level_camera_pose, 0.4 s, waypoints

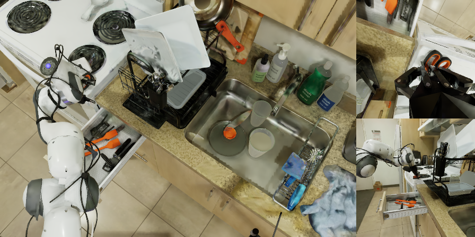R -423 1205 774, 11 92 38, -96 0 28, 13. Camera 1273, -1 90 44, 100 1 0
R394801444511592538404500528013

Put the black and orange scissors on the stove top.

R395801444512591539404500528000
